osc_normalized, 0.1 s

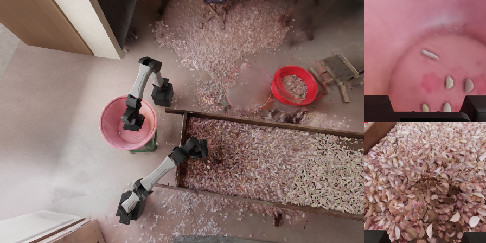R 383 -8 372, 72 24 -65, 32 -95 1, 31. L -60 111 299, 4 -39 -92, -100 -7 -1, 34. Camera 299 -158 1476, -6 28 -96, 98 22 0

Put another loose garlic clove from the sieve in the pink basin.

[0.029, 0.008, -0.017, 0.000, 0.000, 0.000, 0.17, 0.000, 0.000, 0.000, -0.003, 0.003, 0.000, 0.15]
